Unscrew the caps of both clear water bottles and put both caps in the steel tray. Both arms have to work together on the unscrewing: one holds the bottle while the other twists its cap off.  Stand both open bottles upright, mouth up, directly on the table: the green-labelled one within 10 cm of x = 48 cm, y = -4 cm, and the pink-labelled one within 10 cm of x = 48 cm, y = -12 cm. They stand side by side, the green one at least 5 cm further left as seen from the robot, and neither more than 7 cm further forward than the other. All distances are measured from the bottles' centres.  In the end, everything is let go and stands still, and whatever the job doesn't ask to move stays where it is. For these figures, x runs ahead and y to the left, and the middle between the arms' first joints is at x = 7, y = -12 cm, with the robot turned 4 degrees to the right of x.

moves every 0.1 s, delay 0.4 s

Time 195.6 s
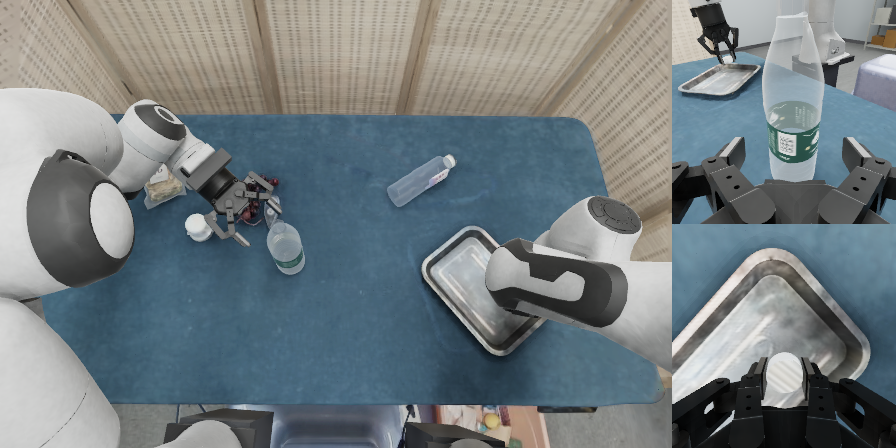C568 R589704290496599486486486402029e570551229 L465688322572535440436500423085e426579279

R500506500
R500506500
R500507500
R500506500
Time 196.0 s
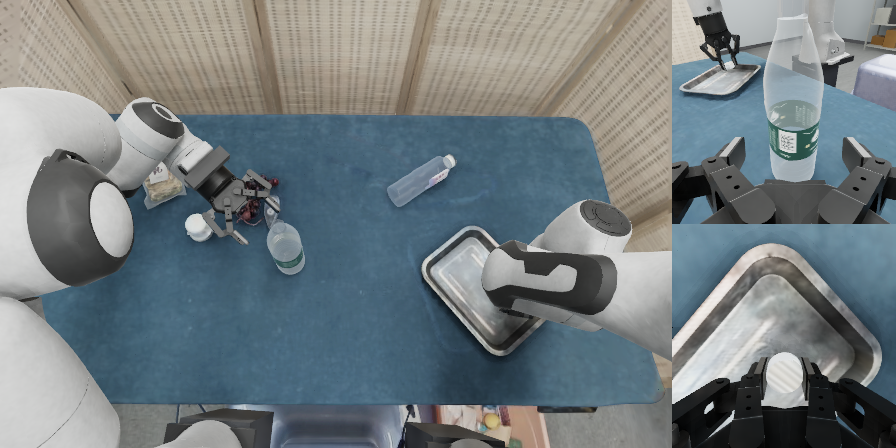C568 R589708290496599485483484403029e572552235 L464687323572535440436500423085e425580279

R500503500
hold
hold
hold
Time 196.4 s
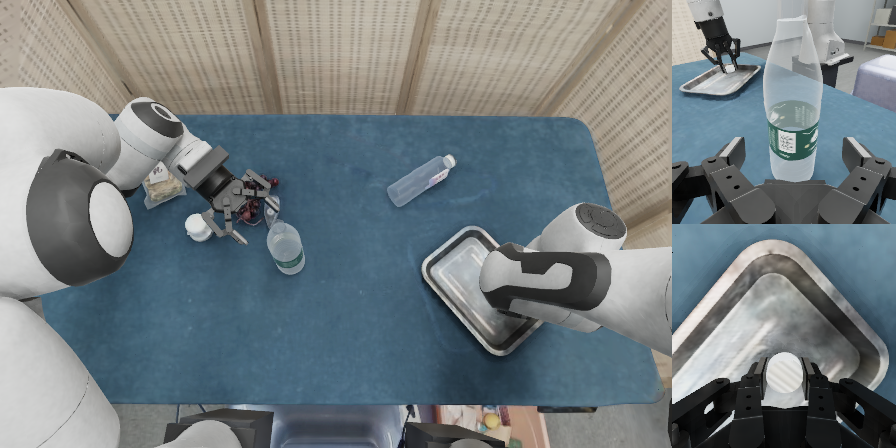C568 R589711290496599485483484403029e573554237 L464687323572534440436500423085e425580279

R500499500500501499517 L499495500501500502500
R500499500500501499517 L498490500503500504500
R500498500500500500517 L496479500508500509500
R500497500500500500510 L496471498510500513500
R500490500 L495466497512500515500
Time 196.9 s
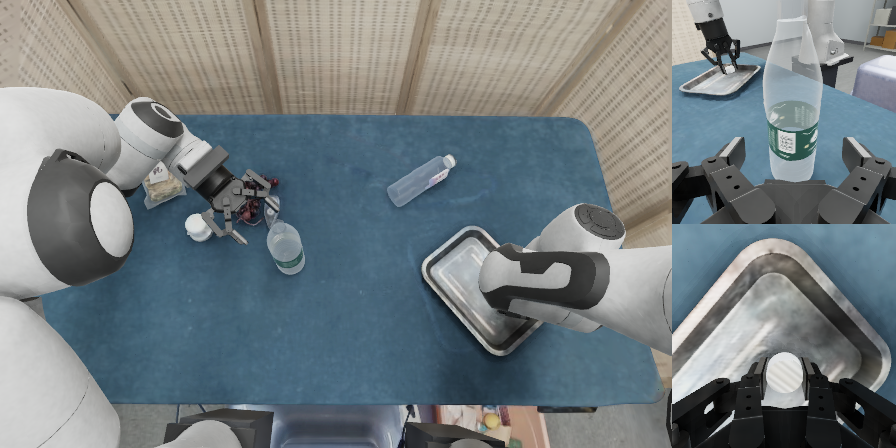C568 R589711290496599485483484403029e573554238 L464687323572535440436500423085e426578278

R500485499 L495467497512500514500
R500488499 L496484498507499508500
R497482505500503501538 L496485498506499508500
R494474513500506501538 L495482501509500512500
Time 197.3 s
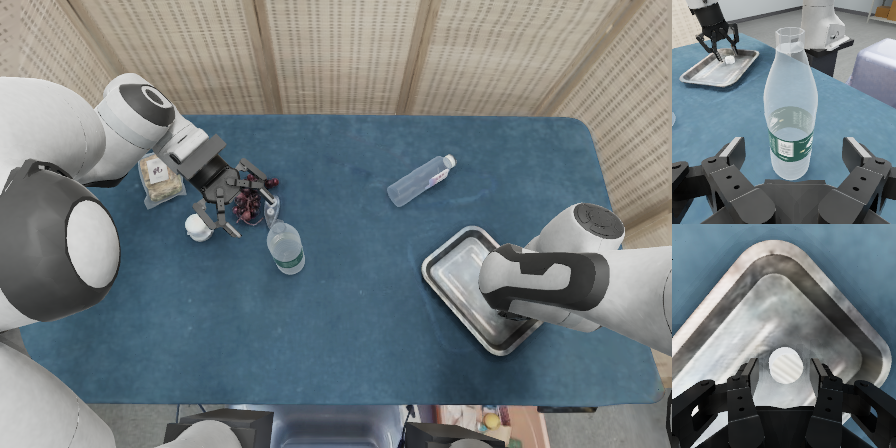C568 R589710290497599485483485403047e573553237 L462677324566551445436500423085e429568269

R489470524500509501534 L497473500511500514500
R487478528499511501525 L499473496510500512500
R488491526499509501516 L497489497507500509500
R490493527499510501507 L497491500507500509500
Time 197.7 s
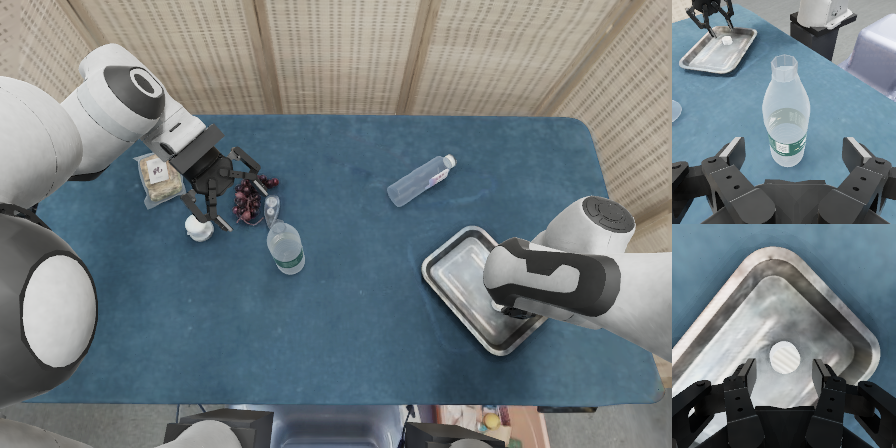C568 R589704292496599486480485403055e571552232 L459668324557567453436500423085e433558256

R488491530499512501500 L499484501508500510500
R487491531499511501500 L498482499509500510500
R488493531499510501500 L497484498508500510500
R488494531500511501500 L497486499508499510500
